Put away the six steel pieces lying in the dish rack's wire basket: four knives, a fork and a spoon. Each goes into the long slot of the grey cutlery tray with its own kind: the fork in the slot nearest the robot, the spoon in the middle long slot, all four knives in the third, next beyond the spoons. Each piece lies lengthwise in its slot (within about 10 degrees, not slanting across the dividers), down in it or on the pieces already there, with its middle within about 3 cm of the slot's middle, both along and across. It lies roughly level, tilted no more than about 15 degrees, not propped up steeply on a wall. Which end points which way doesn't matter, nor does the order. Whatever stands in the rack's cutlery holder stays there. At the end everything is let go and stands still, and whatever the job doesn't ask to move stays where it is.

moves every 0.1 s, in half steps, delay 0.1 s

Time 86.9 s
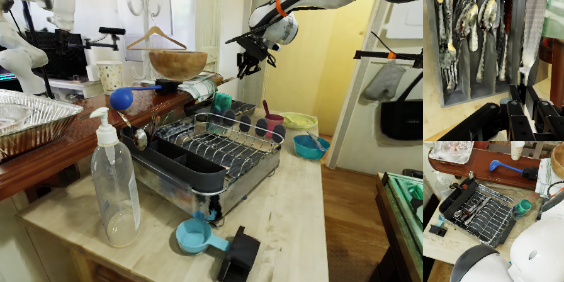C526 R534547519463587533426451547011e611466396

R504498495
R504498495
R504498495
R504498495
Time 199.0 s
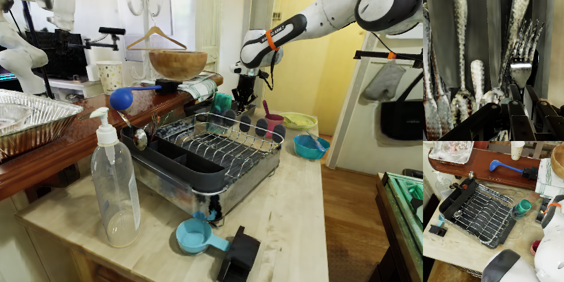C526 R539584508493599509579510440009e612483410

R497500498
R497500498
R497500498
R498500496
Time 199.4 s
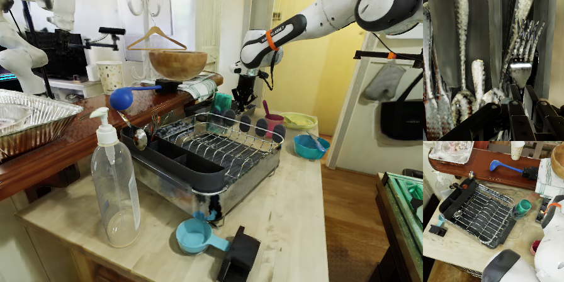C526 R539584508493599509580511441009e612483410

hold
hold
hold
hold
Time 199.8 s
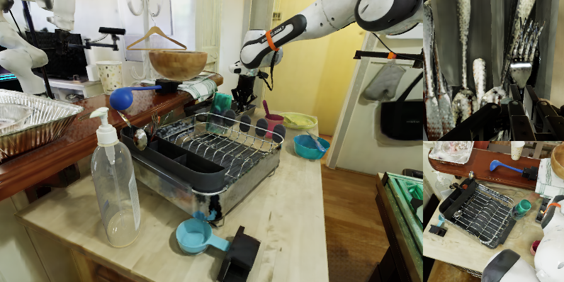C526 R538584508493599509580511441009e612483410

hold
hold
hold
hold
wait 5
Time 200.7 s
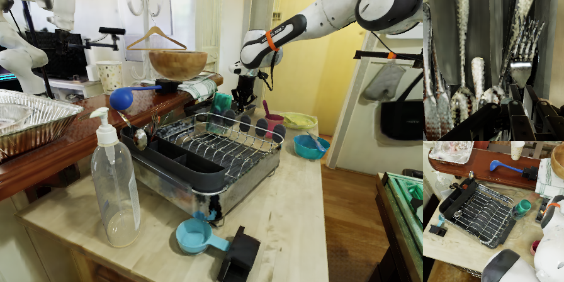C526 R539584507493599509580511441009e612483410

hold
hold
R500498503
R500498503
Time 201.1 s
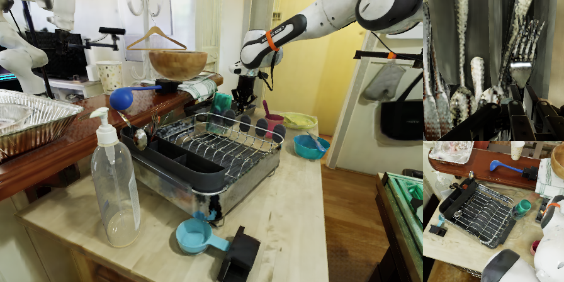C526 R539584507493599509580511441009e612482410

hold
R500498503500500500514
R500500503500500500510
R500500503500500500510
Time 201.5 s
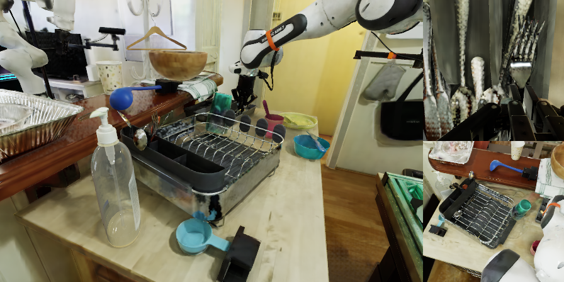C526 R539584507493599509580511441019e612482409

hold
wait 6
R500478500
R502456501
R503416500
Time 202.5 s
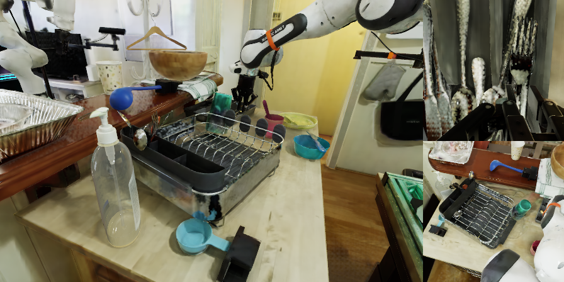C526 R539583507493599509580511441019e612482409

R505382496
R504354491498502499500
R503340485
R501350454495510496500
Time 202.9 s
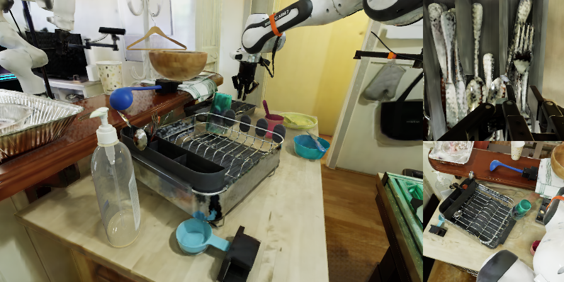C526 R538564509492599511580513441019e614475406

R497364423492520494500
R493406401490526493500
R492440390490528490500
R500468388491530489500
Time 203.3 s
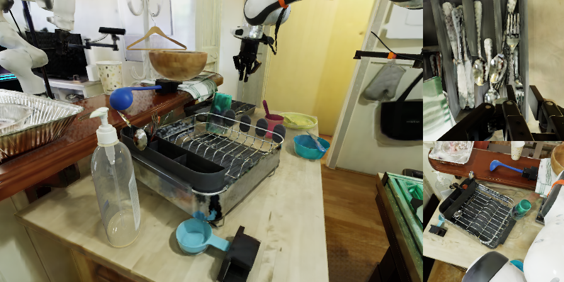C526 R536545499494599509575510434019e615467400

R509486413493526490500
R514490413493526490500
R516486410493528490500
R516482400493530490500
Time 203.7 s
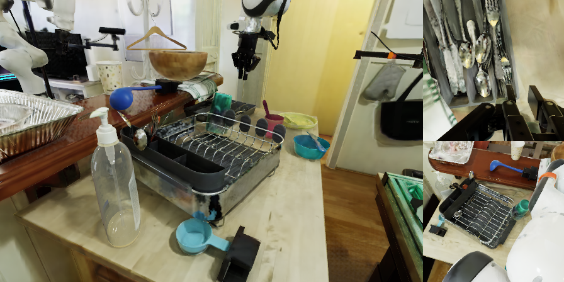C526 R535542486498600505567505426019e616461393

R514482413494524491500
R513480411494526491500
R513480408494528491500
R513478401493530490500
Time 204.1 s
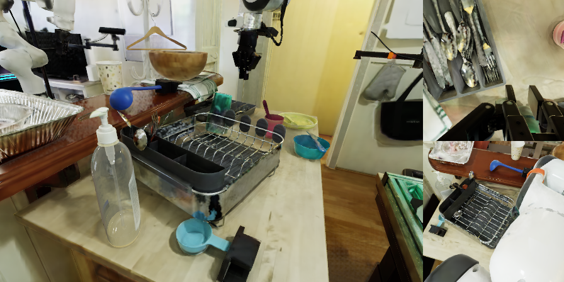C526 R534540476501600503559501420019e617457389

R513482415494524491500
R509482413494526491500
R509482407493528492500
R507480399492530491500
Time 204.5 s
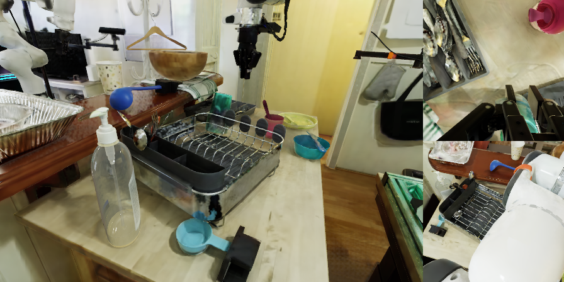C526 R533537464505600500550497413019e618453383

R507484413492526494500
R502484410491528496500
R499486403488530496500
R495486392486534495500
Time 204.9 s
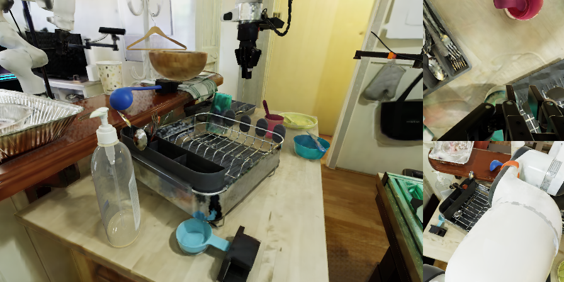C526 R533535451508600496537493407019e619450378

R496488408488528496500
R490490406488528496500
R488492402488532496500
R484494394485536497500
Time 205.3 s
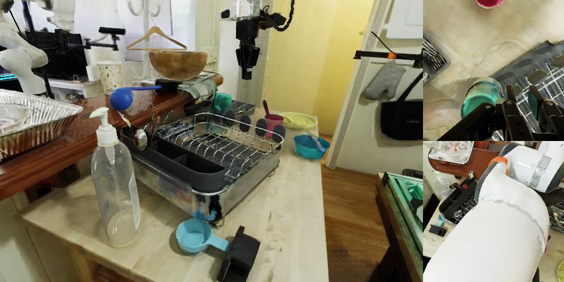C526 R531534440509599491527489404019e620448375

R489496413488528496500
R487498413485530497500
R483500408485534497500
R478502402482536497500
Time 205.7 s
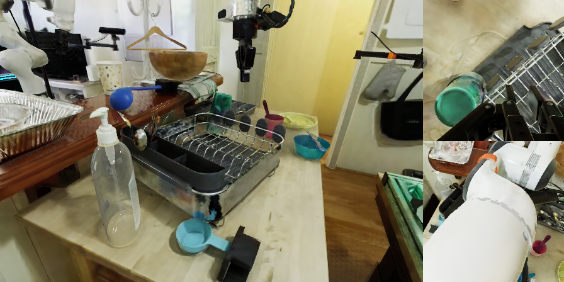C526 R527534427508598483511483402019e620447373

R472506396481538496500
R469508393480540497500
R472510403481538496500
R467514406481540499500
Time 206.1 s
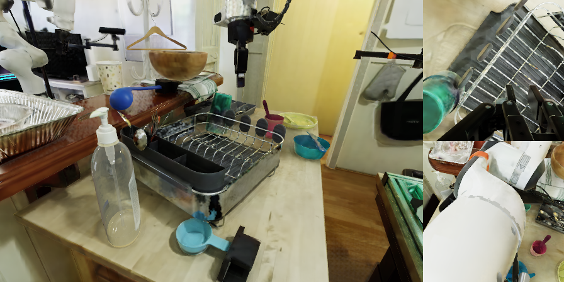C526 R522536413505596474494474404019e620447371

R462518410480542500500
R460520419483540503500
R456524421483540503500
R452528420483542503500
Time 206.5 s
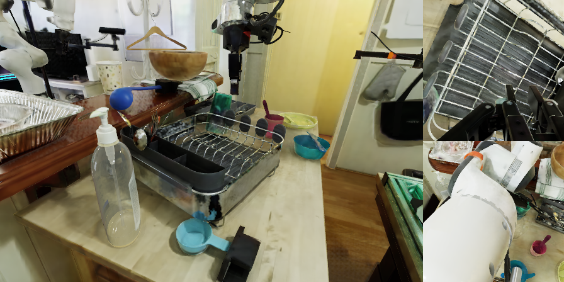C526 R516539402500594465477465409019e619447370

R453526426483538503500
R451528425482540504500
R448532422482540504500
R450530429484538505500
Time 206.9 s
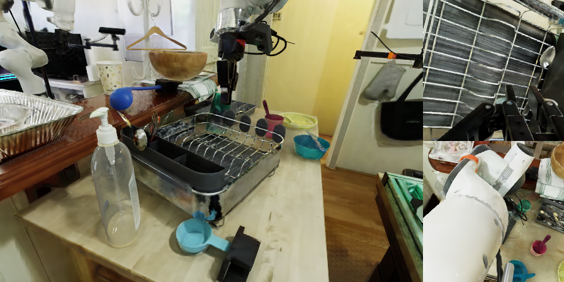C526 R509543391491590458463457418019e618447369

R452536427485538504500
R450540426484538505500
R450542426484538505500
R453552429485532504500
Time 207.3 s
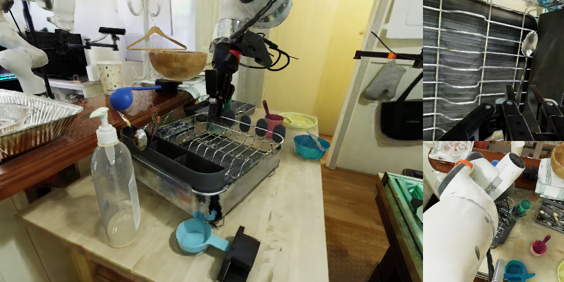C526 R502548381480586454452450428019e617447367

R457556434489526502500
R461556442492522501500
R469546455492518501500
R474540464494514501500
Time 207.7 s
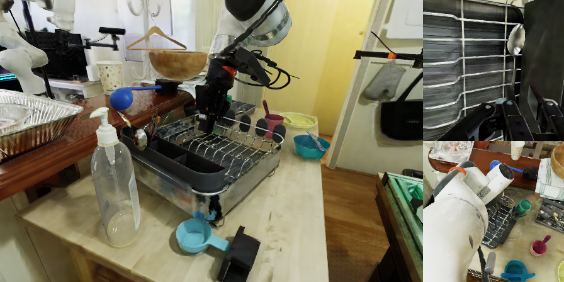C526 R497555373475584452447447434019e615448366

R480534473496510499500
R482530477496508499500
R482526477496508499500
R483524480496508499500
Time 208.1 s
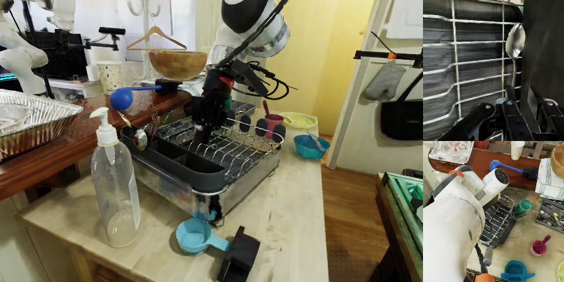C526 R495560370474584452445446436019e612450367

R484522481497506500500
R484520481497506500500
R484520481497506500500
R484518481496506499500
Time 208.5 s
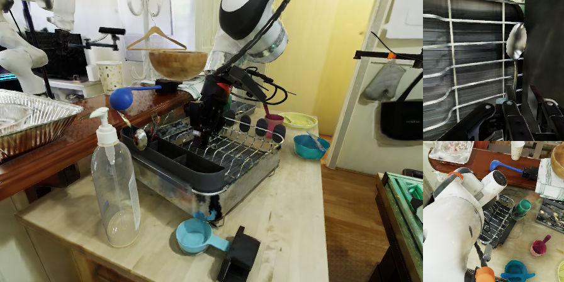C526 R494563368473584452445446436019e611451367

R487514483496506499500
R489508487497506500500
R488504489497506500500
R490502490497506500500
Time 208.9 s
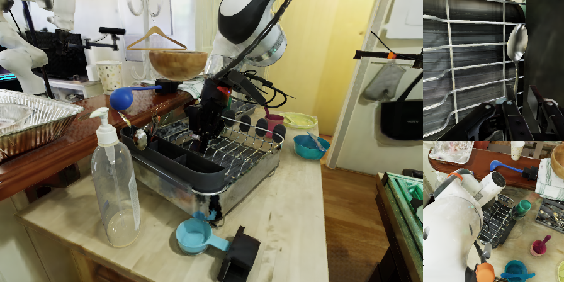C526 R494564367474584452445446436019e610451367

R490502490497506500500
R492504491
R495504494
R498504496
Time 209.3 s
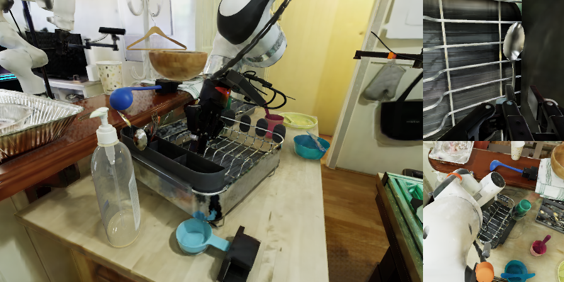C526 R493565366472583452444445438019e610451367

hold
hold
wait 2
R494518488
R486540475
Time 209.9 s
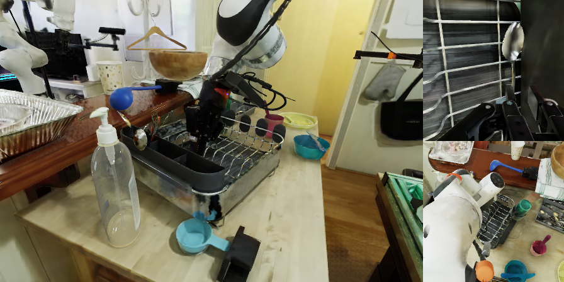C526 R493565366472583452443445438019e609452367

R482554467500498500500
R480560466
R483546475
R483532485
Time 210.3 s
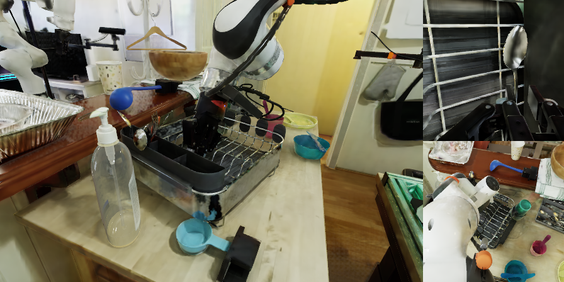C526 R491573361473584452443446438019e606454367

R483520493
R482514494
R482514491
R483510493
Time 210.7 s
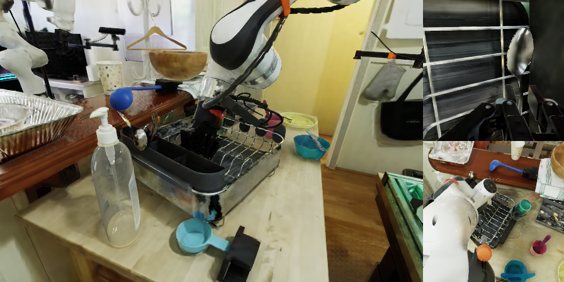C526 R490576359473584452442446439019e603456367

R483512493
R485512494
R485512494
R485514494
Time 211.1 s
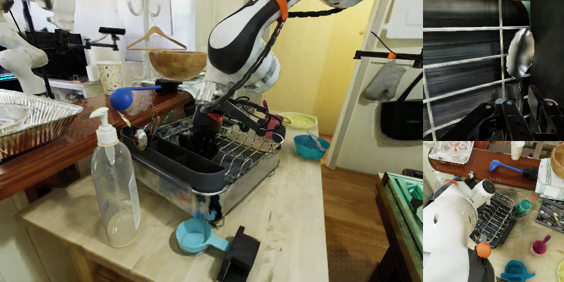C526 R490578358473584452442446439019e602457367

R483514493
R485512494
R486508495
R487504498
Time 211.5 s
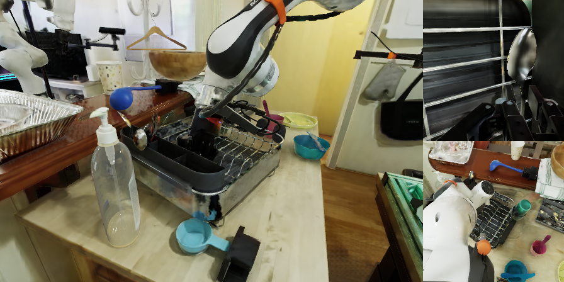C526 R489580357473584452442446439019e601458367

R490504500
R490504500
R492504501
R494502501
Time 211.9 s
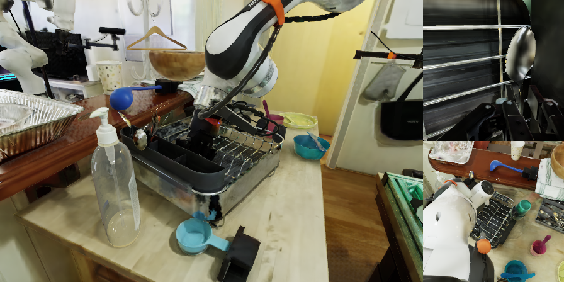C526 R488580357472583452443446438019e601459367

hold
hold
hold
hold
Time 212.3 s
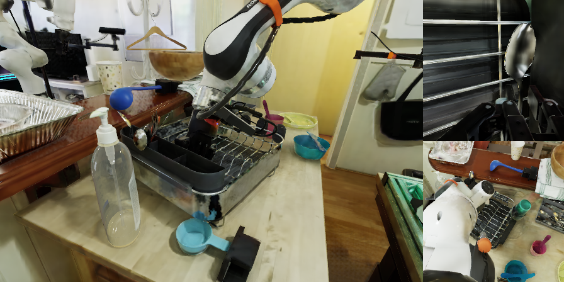C526 R487580357472583452444445438019e600459368

hold
R503500500498498499481
R503500500498498499481
R503500500498498499485
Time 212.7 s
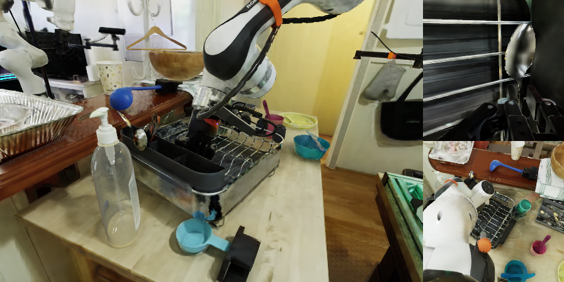C526 R487581357472583452444445438008e600459368

R502498501498500499493
R502498501498500499493
R502498501498500499493
hold
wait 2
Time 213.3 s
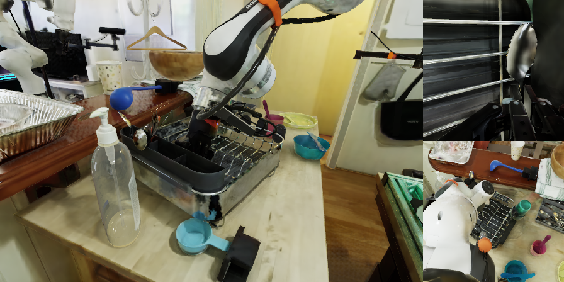C526 R487580357472583452444445438008e600459368

hold
R505486506
R509476514
R515462521
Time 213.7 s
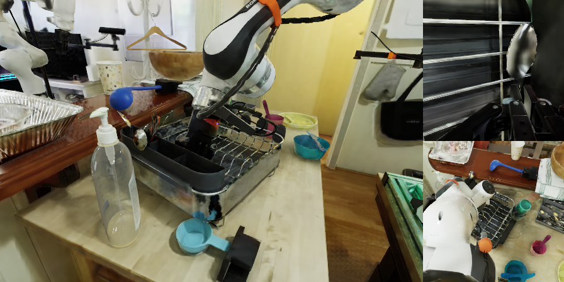C526 R487580357473583451444445438008e600459368

R517450525
R522434528
R528422530
R537396537
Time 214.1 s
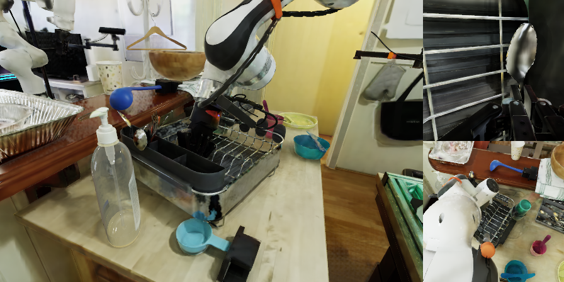C526 R488574362472582450444444439008e604456368

R546376541
R554370542507498498493
R559372541508500496493
R551414525506502495493
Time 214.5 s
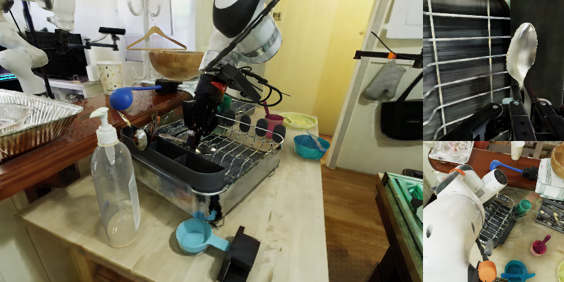C526 R491559367471581449446442439008e610452367

R541454512506502495493
R533490502508502493493
R526506499508502493493
R521508498508502493493
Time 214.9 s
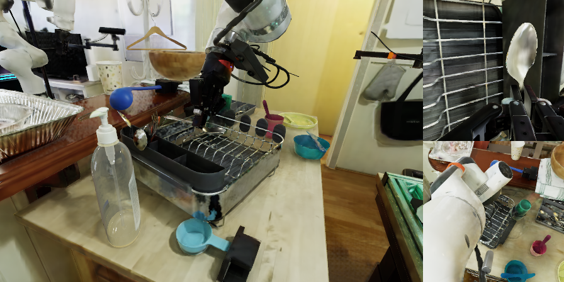C526 R494550370471581449446442439008e615448366

R518504499506502495493
R513498499505502496493
R508494499
R504494498
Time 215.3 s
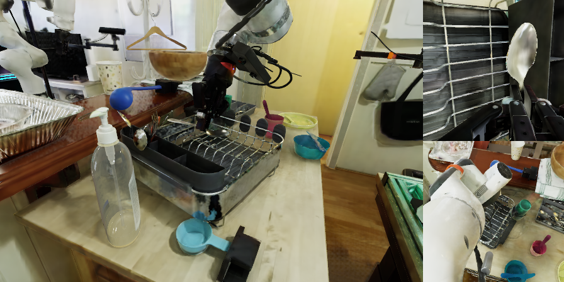C526 R496551370474583451444445438007e616447365

hold
hold
R496504502
R495504504
